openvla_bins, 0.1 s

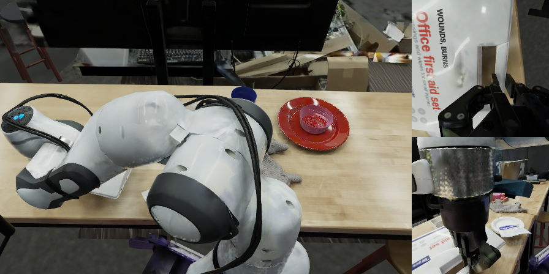R -364 142 930, 4 52 85, -25 83 -50, 19. Camera 908, 0 -63 -78

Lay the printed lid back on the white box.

136 121 134 129 128 129 0
